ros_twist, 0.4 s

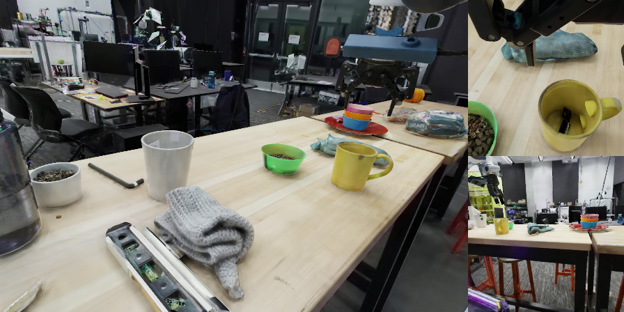R 386 -21 186, 10 -25 -96, -93 -37 0, 86. Camera 118 571 295, 71 -58 -39, -60 -80 8

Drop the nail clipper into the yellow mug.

finished: true
